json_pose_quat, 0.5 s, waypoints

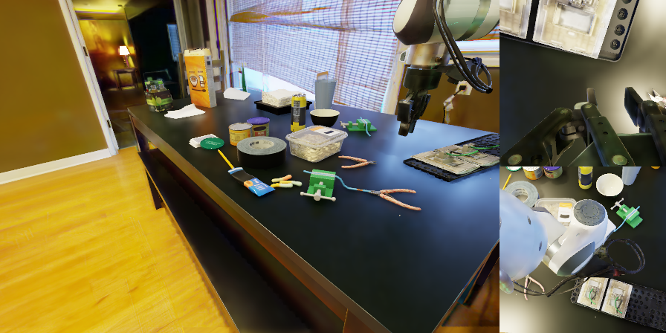R 407 -224 93, 3 1 -100, 2 100 1, 33. Camera 165 514 327, 71 -54 -45, -62 -78 -5
{"arm": {"position": [0.407, -0.224, 0.093], "rotation": [0.013, 0.008, 1.000, 0.005], "gripper": 0.033}}

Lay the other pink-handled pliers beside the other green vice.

{"arm": {"position": [0.505, -0.128, 0.076], "rotation": [-0.003, -0.124, 0.992, 0.006], "gripper": 0.028}}
